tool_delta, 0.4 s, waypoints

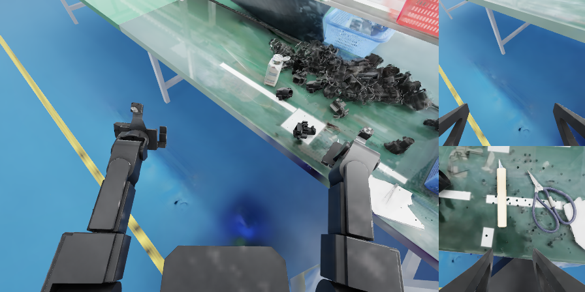R 369 552 271, 28 90 34, 77 0 -63, 46. L -240 516 384, -8 54 84, 99 16 0, 99. Base. Camera 618, 0 85 52, 100 0 0

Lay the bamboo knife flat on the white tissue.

R526488532501489499488 B500500500
